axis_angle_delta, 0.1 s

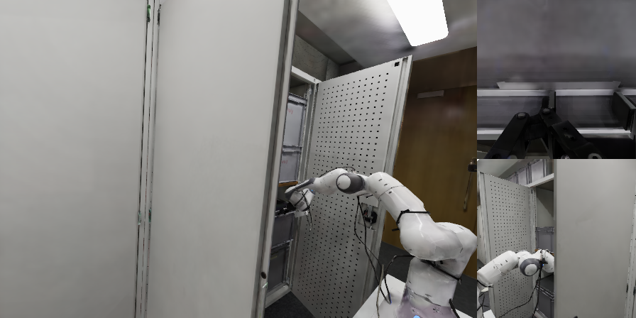R 828 -218 297, 66 2 -75, 0 100 2, 63. Camera -48 903 832, 80 -59 -9, -58 -81 9

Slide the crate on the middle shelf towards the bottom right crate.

position: 3.6 -0.6 0.4; rotation: -0.30 -0.95 0.00 2.7; gripper: 6.4
